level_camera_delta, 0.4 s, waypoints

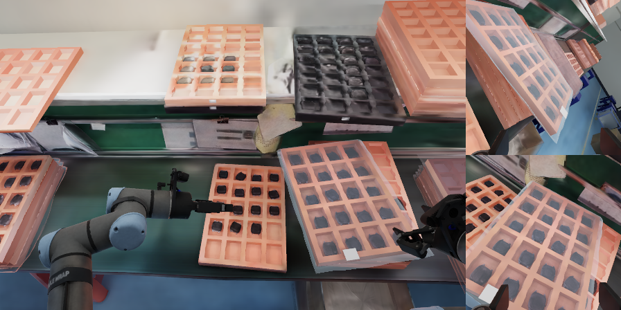R 398 661 333, -15 71 69, 82 -30 48, 88. L -52 741 425, 92 37 13, 39 -77 -50, 88. Camera 1138, -4 76 64, 100 5 0

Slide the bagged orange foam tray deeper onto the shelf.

R500500500500500500499 L620502539475487442500
